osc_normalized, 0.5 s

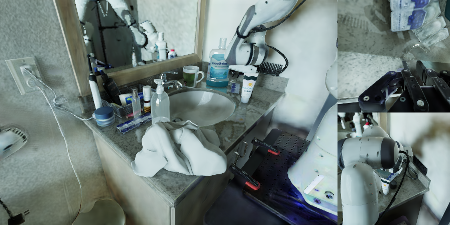R 500 -496 42, 34 -45 -83, 91 37 17, 23. Camera 85 544 382, 60 -62 -51, -72 -69 0

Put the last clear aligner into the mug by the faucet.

[-0.030, 0.011, -0.077, 0.054, 0.049, 0.029, 0.46]
